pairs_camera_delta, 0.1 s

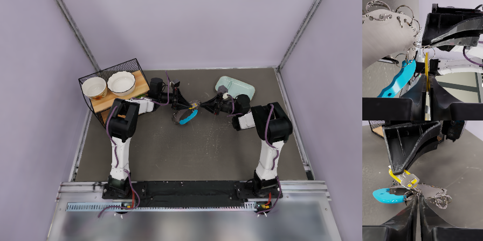R 109 -80 1000, -95 -27 14, 31 -83 47, 5. L 42 -75 997, 99 7 11, 13 -50 -86, 4. Camera 960, -3 -49 -87

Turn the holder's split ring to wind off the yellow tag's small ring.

R: position x=-2 y=+1 z=-1 rotation rx=-0.1 ry=-0.2 rz=-0.4 grip=-3 | L: position x=-3 y=-6 z=+2 rotation rx=+0.5 ry=+0.1 rz=-0.1 grip=-4
